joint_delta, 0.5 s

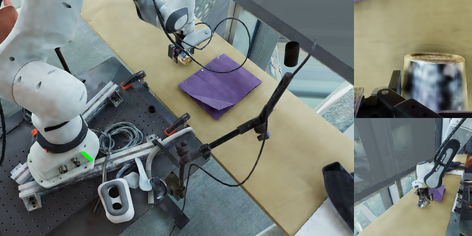R joints 27 52 -9 -105 10 155 -76, 587 179 37, 0 -5 -100, -100 3 0, 88. Camera 15 -503 990, 32 41 -86, 79 -62 0

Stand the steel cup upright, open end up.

R691634342697380258722499
